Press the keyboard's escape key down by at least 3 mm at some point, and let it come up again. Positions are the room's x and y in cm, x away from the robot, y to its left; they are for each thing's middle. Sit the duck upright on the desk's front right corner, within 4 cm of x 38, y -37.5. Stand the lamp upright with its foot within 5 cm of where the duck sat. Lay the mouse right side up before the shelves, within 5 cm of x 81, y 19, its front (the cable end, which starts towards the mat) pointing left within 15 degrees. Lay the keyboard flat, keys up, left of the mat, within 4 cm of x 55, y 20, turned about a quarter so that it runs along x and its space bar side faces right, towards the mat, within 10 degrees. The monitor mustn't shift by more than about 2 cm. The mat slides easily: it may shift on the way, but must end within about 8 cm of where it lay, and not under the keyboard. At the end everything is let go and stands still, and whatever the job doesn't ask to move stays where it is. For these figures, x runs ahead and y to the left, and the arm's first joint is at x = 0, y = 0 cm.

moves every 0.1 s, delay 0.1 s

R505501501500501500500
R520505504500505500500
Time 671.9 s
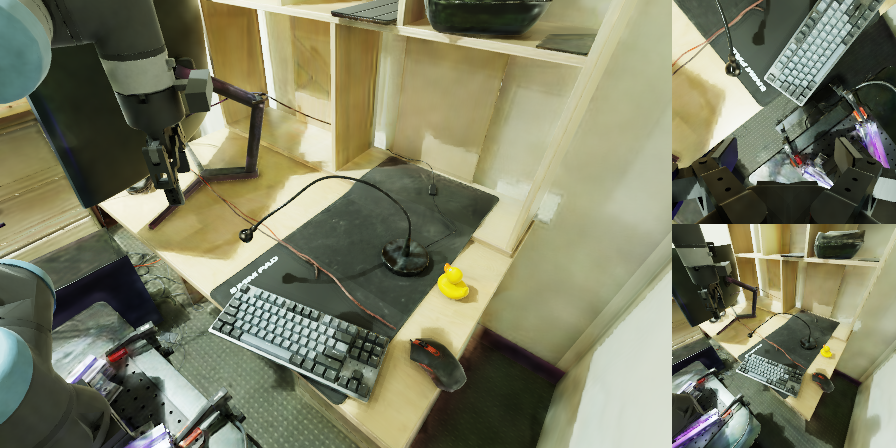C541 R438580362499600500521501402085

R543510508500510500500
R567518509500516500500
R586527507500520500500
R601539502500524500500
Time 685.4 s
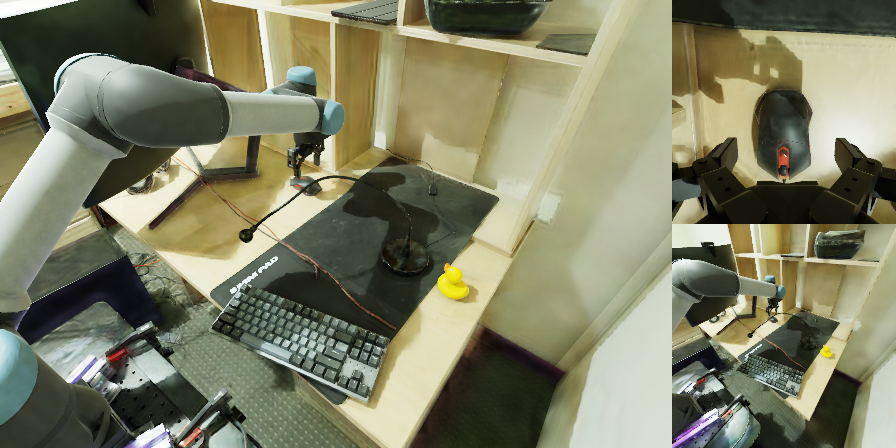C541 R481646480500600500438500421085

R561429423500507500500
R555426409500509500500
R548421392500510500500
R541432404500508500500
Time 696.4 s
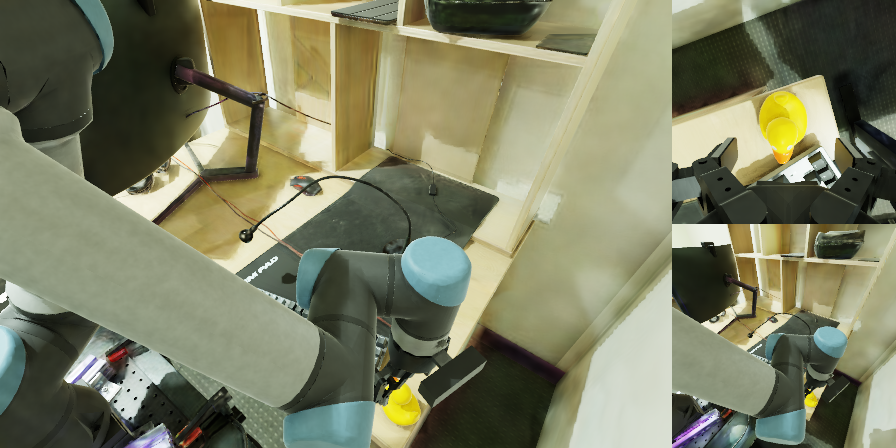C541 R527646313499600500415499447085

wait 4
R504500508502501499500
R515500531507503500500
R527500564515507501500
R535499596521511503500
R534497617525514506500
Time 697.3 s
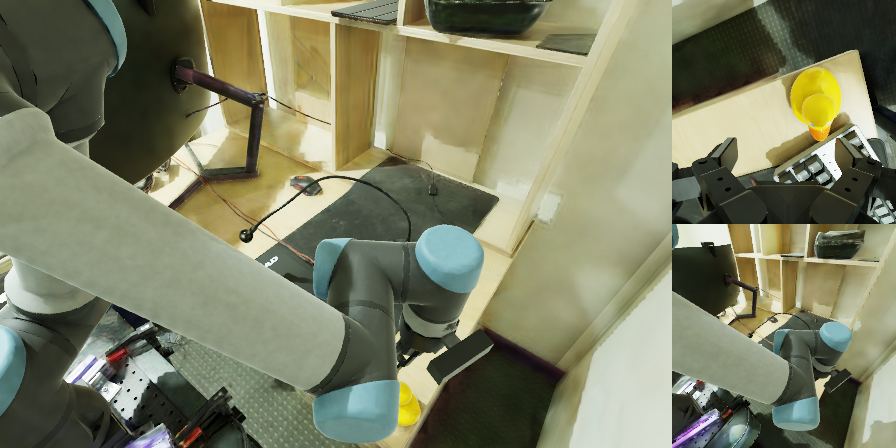C541 R534645327500599512413506452085

R528495628527514511500
R520492628526513514500
R511490617523511515500
R504491594517509514500
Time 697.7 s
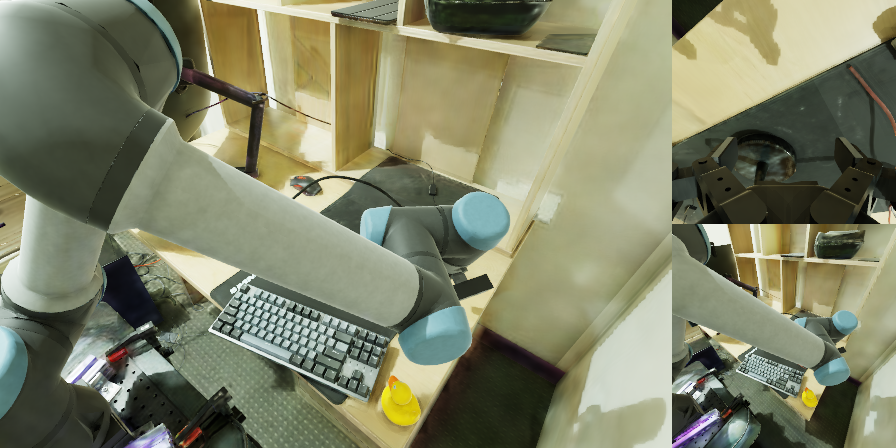C541 R545642372493590544405507470085

R500494560511506510500
R499499527505503505500
R499502507
R499504501
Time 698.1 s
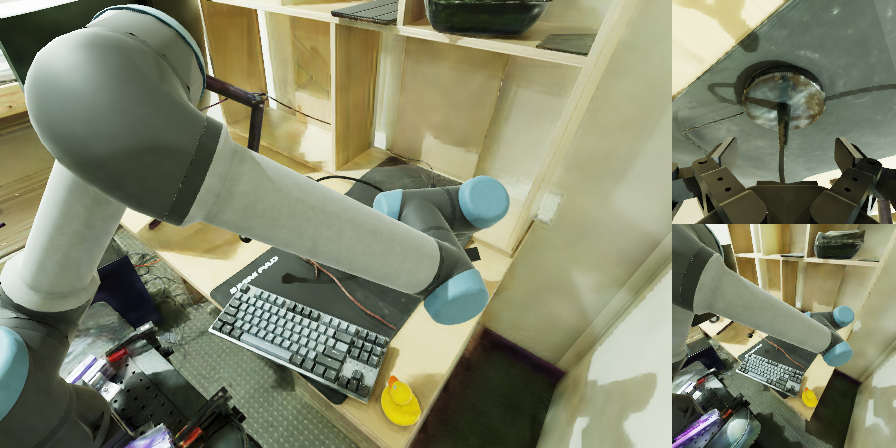C541 R546639393488582556403501478085

R499504500
R499504500
R499503500
R499502500
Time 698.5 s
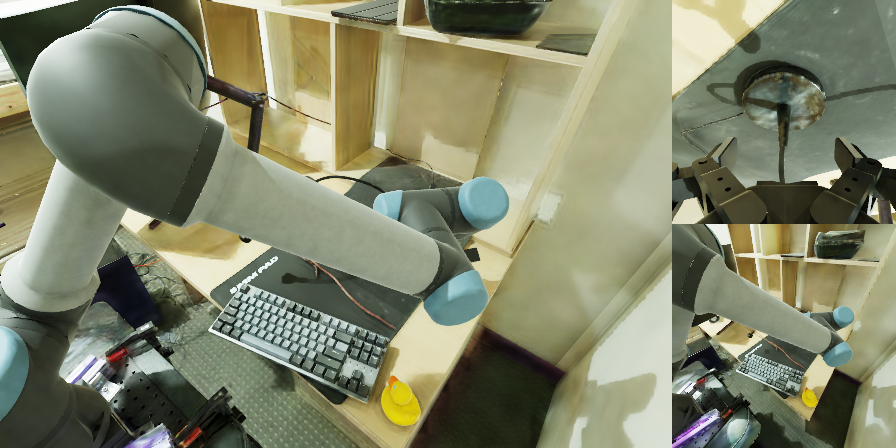C541 R546639393488582556403501478085

hold
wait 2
R500504503500500500494
R499507507500500500494
R499509509500500500489
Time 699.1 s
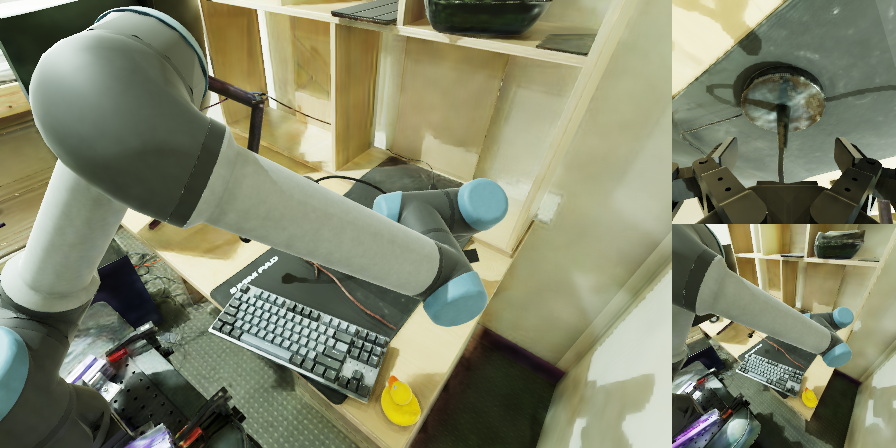C541 R546640393487582556403500478082

R499508510500500500494
R499509509500500500489
R499509510500500500494
R499508509500500500489
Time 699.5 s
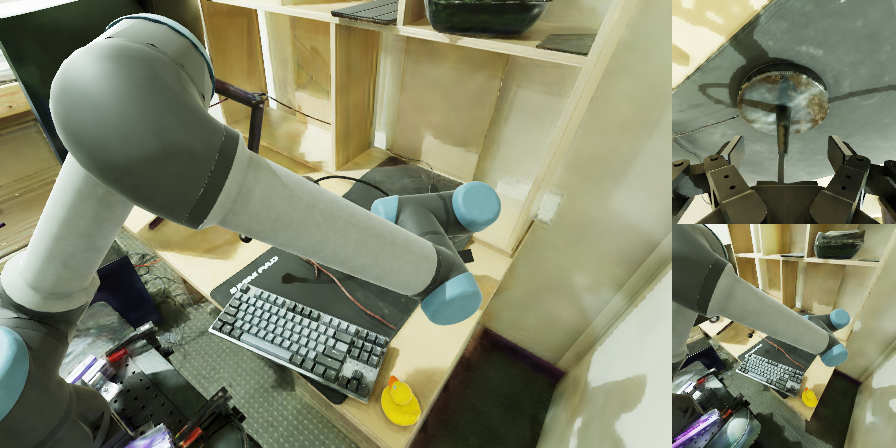C541 R545644397487582556403500478071

R499508510500500500494
R500508509500500500489
R500509509500500500495
R500509508500500500490
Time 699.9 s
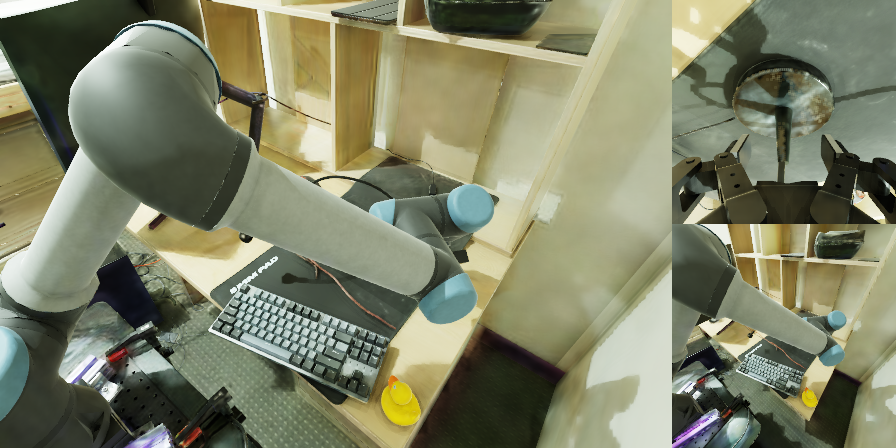C541 R544647400487582556403500478060

R500509508500500500495
R500510507500500499490
R500510507500500499494
R500506505500500499495
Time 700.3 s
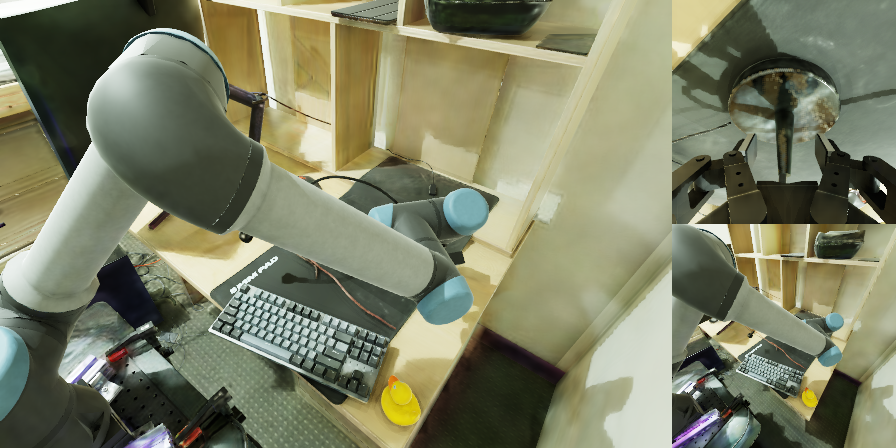C541 R544651402487582556403500478050

R500505504500500500494
R500505504
R500506504500500500495
R500504504
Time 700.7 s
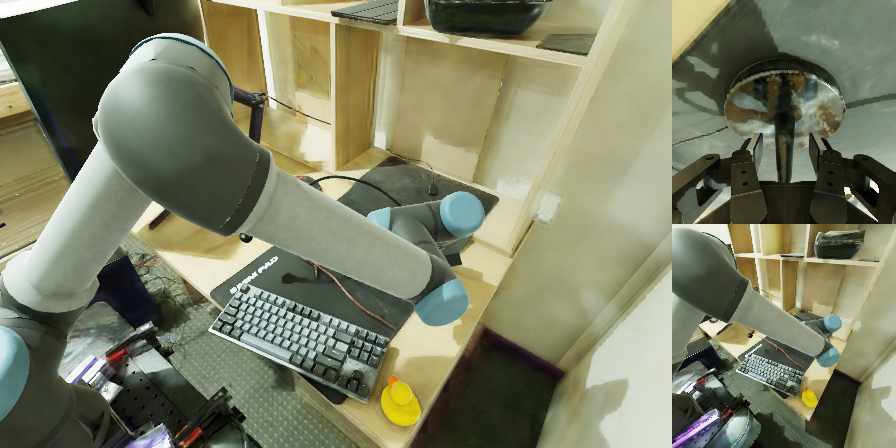C541 R544654404487582556403500478042

R500503503
R501501502
hold
R501498501
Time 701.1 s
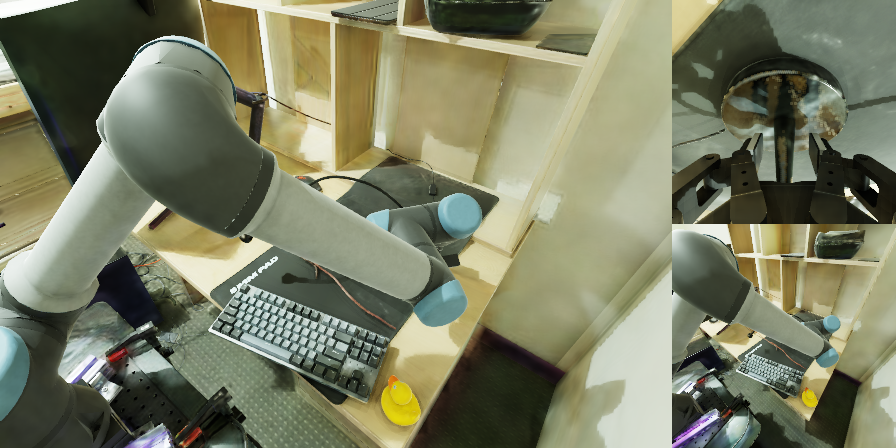C541 R543655404487582556403500478042

R501497500
R501496500500500500460
R501494500500500500460
R501493500500500500460
R502492500500500499475
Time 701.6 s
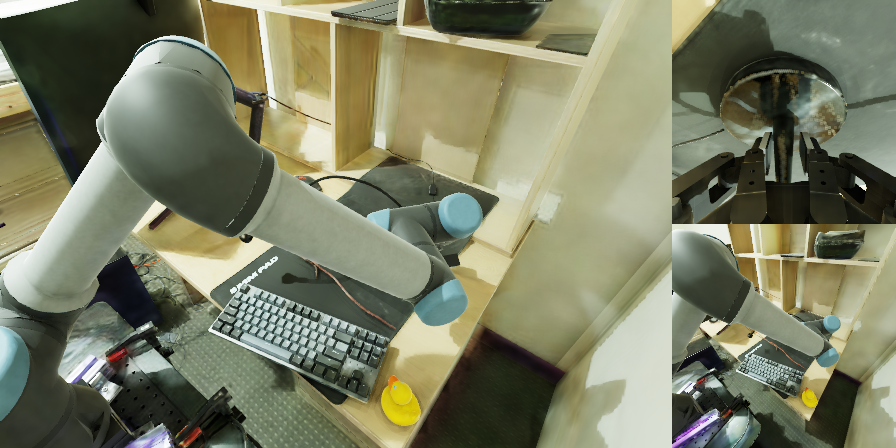C541 R543655404486582556403499477019

R502491500500500499481
R502489500500500499481
R502486501500500499481
R503483501
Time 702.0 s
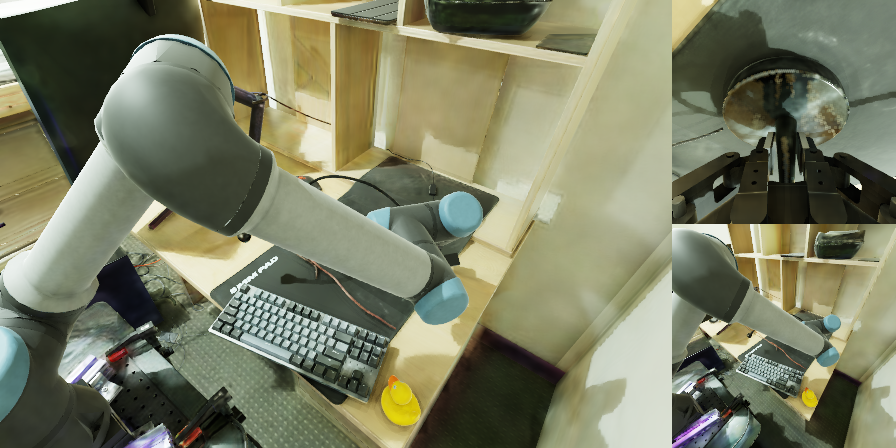C541 R543654404486582555403498477019

R503481501
R503480501
R504484501
R504488501
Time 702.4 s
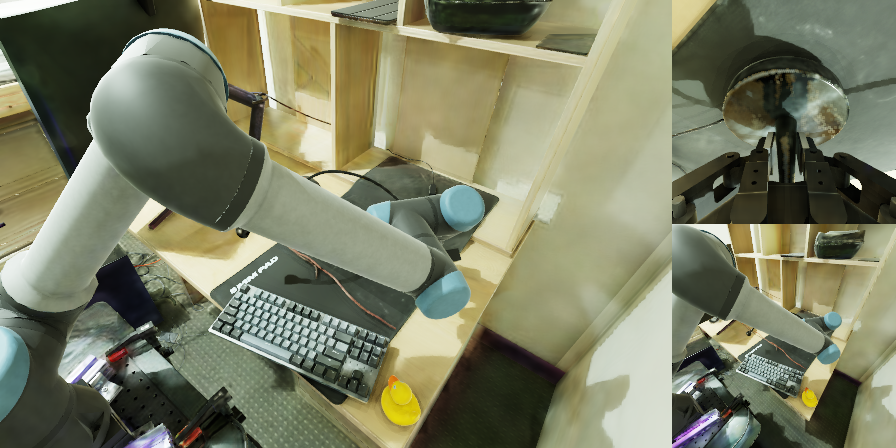C541 R543651404486582555403498477019

R503491501
R503491501
R503491501
R502494500
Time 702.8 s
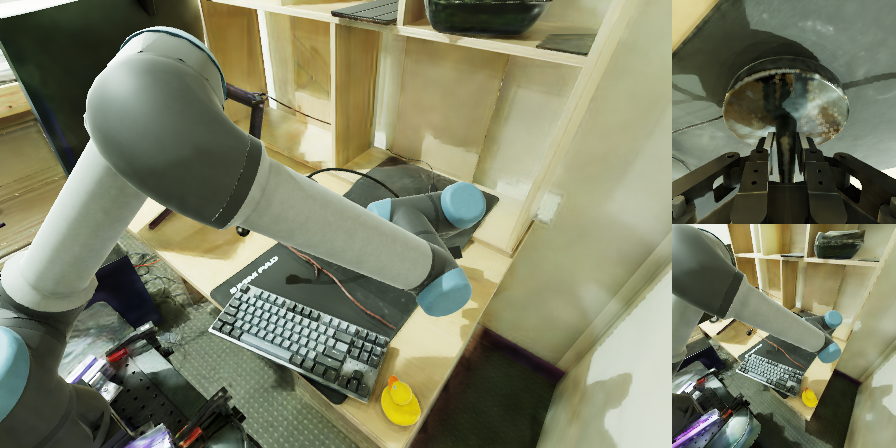C541 R543649404486582555403499477019

R501496500
R501498500
hold
hold
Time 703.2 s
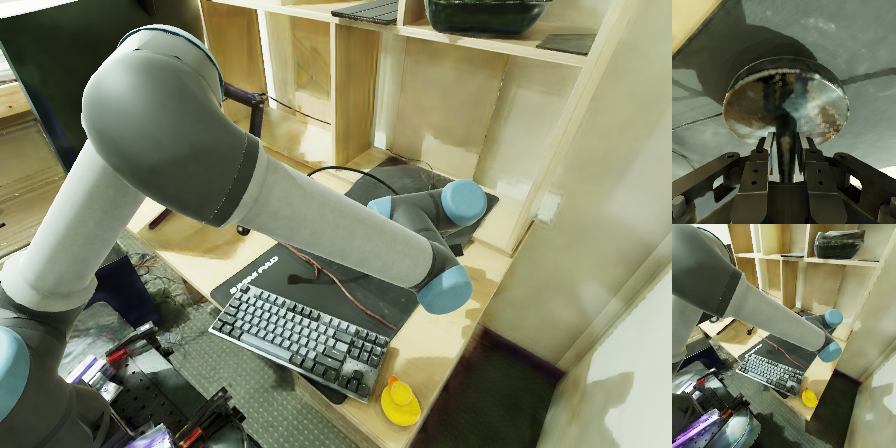C541 R544648405487582556403500477019

hold
R502499498500502500490
R508498494498507500490
R516496489496514500490
R523494483494521500490
R526492479494525500490
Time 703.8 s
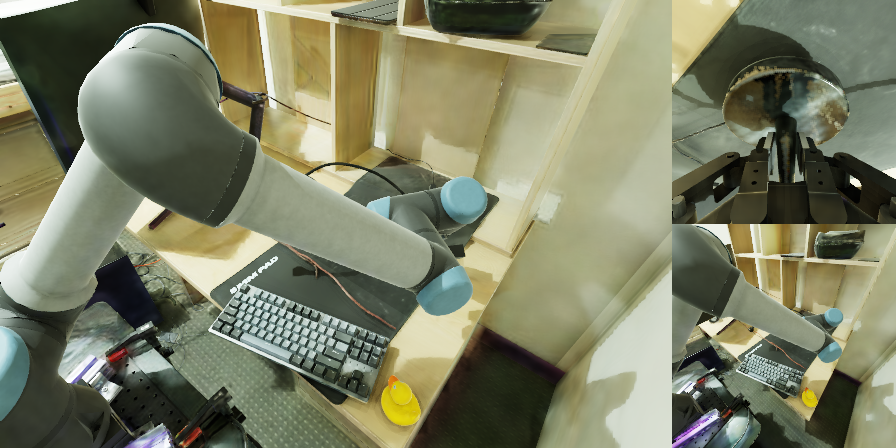C541 R547647402493584554401499488019

R527491477494527500490
R526490478496525500490
R522491482497522500490
R514494487499514500490
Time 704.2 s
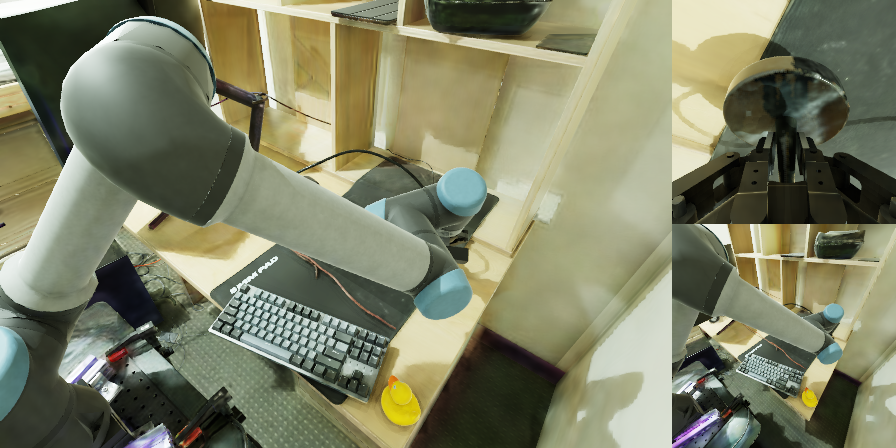C541 R558643394511587547403500523019

R506498493499507500490
R501500496
R500501498
hold
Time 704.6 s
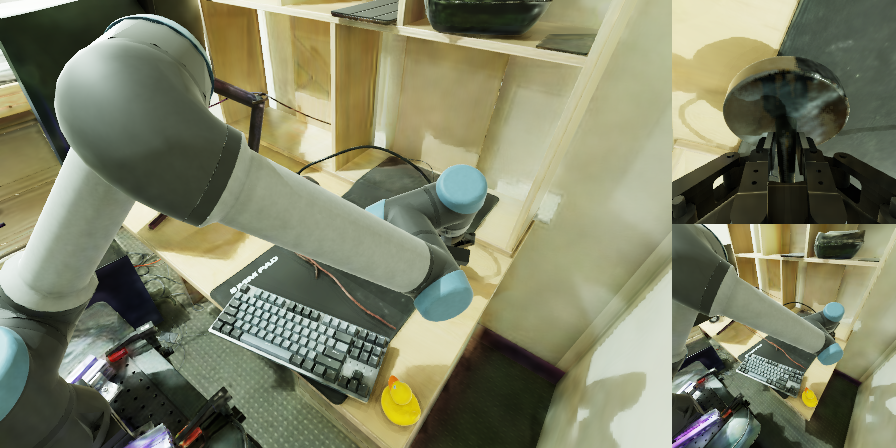C541 R559642393514588546404500529019

hold
R502502497500502500490
R508505493500508500490
R516510486500516499490
R523515480501524499490
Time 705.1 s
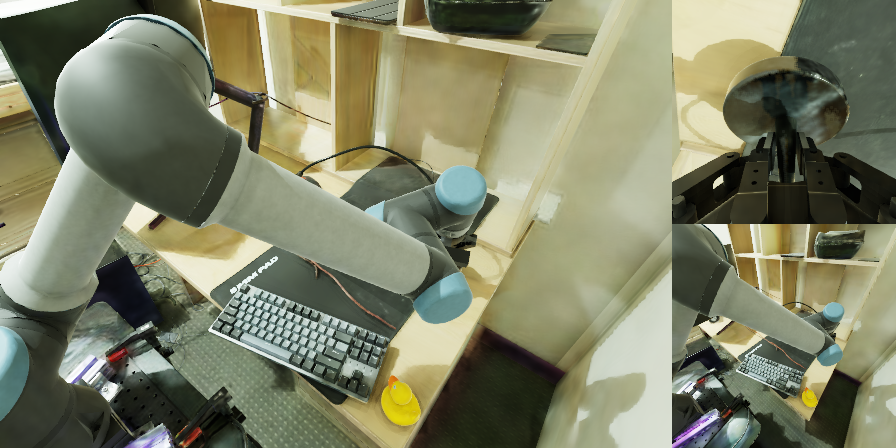C541 R561642391517588545406501535019

R526517475502530498490
R527517472503532498490
R525516471504532497490
R521514473505528497490
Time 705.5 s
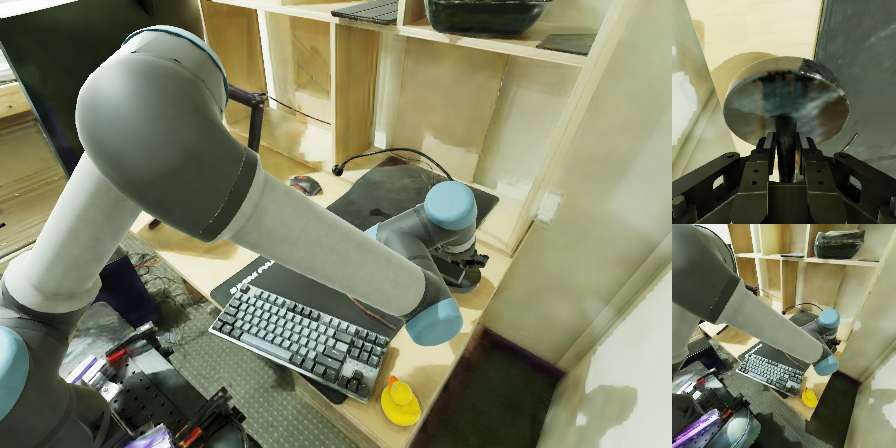C541 R570646383536585538425502566019

R515511478505523497490
R509509486504515499490
R504507493502507500490
R501507497
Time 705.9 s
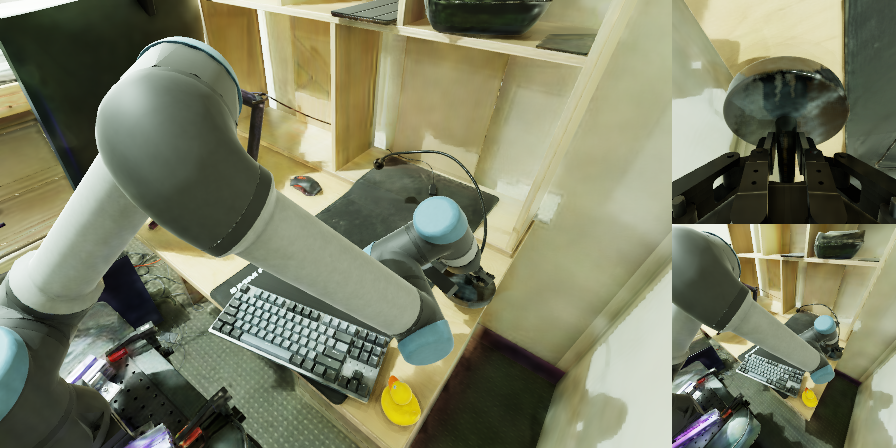C541 R576648376548582532444500583019

R500506499
R499506499
R499505499
R499505499
R500503500
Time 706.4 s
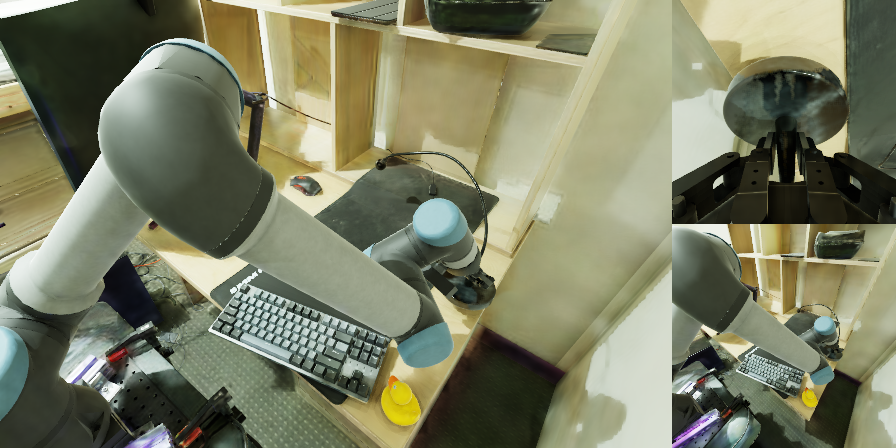C541 R576649375548582532445500584019

hold
hold
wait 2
R500504500
R500508500
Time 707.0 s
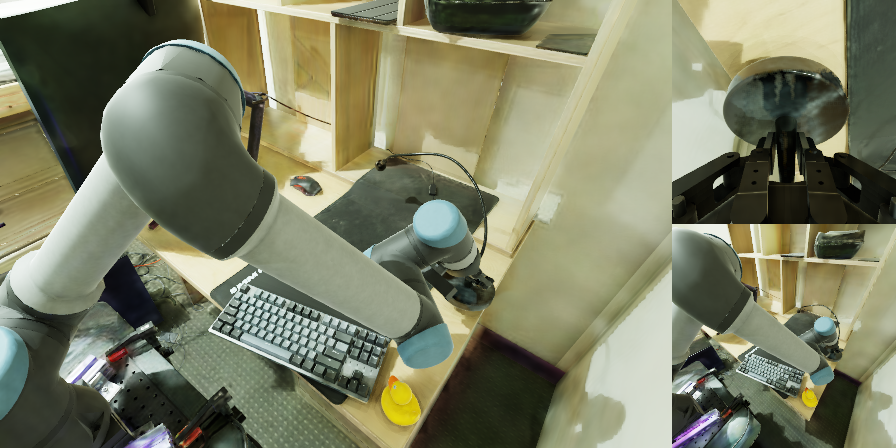C541 R576650375548582532445500584019

R500510500
R500509500
R500507500
R500506500
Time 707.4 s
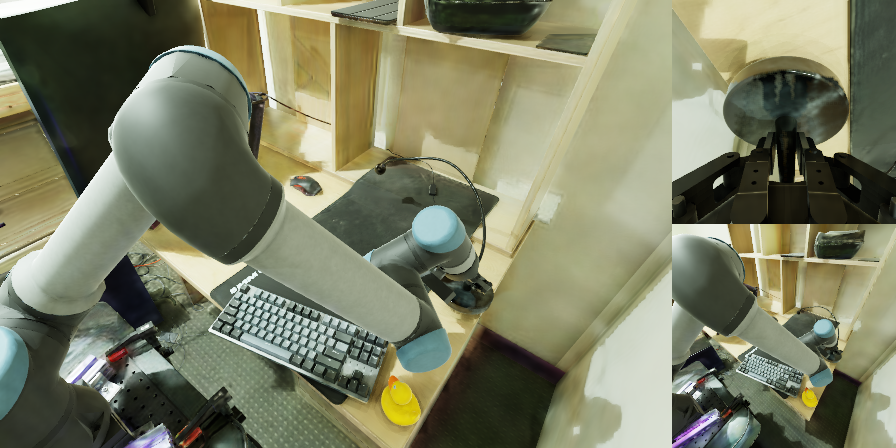C541 R576653375548582532445500584019

R500503500500500500540
R500502500500500500540
R501500500500500500540
R500500500500500500531
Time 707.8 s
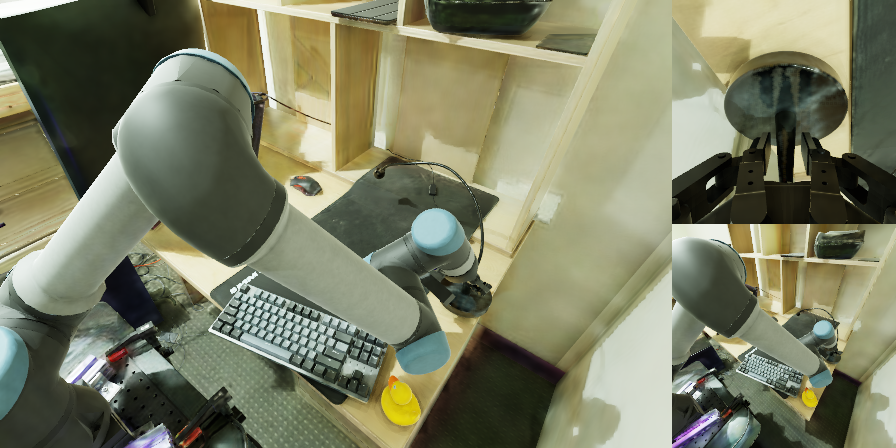C541 R576654375548582532445500584035

R498497498500500500523
R495494497500500500511
R494490496500500500509
R493489496500500500505
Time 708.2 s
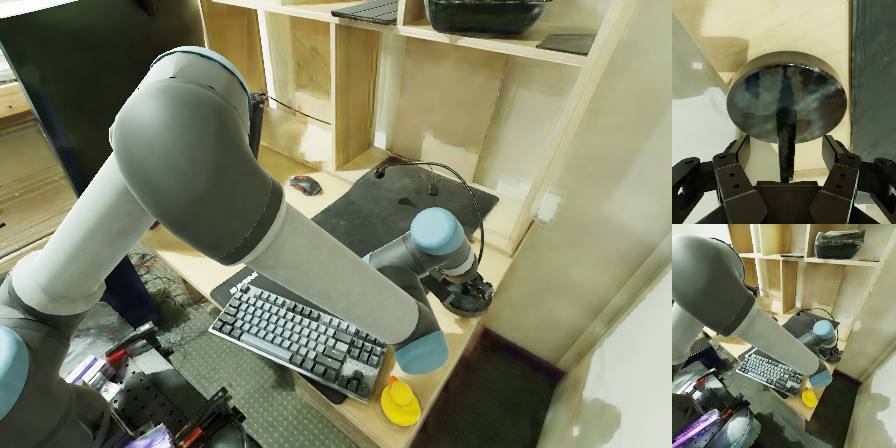C541 R575653375548582532445500584064

R493489495500500501508
R493489495
R493489495500500500508
R492489495500500500505
